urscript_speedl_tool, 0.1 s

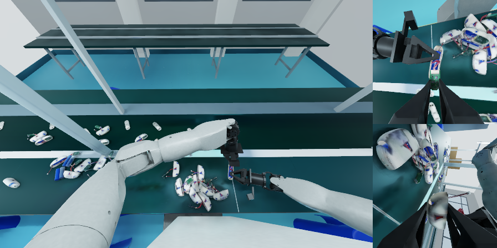R 249 695 151, -93 28 25, -28 -96 3, 38. L 239 634 212, 18 91 -37, -97 23 7, 17. Base. Head 0 54. Camera 791, 0 81 58, 100 0 0

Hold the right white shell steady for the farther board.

speedl(in_tool([0.024, -0.022, -0.021, -0.06, 0.02, -0.01]), a=5) # right
rq_move(255) # right
speedl(in_tool([0.065, -0.029, 0.098, -0.08, 0.13, 0.20]), a=5) # left
rq_move(212) # left
set_base([0.000, 0.000, -0.01])
set_head([0.00, 0.00])
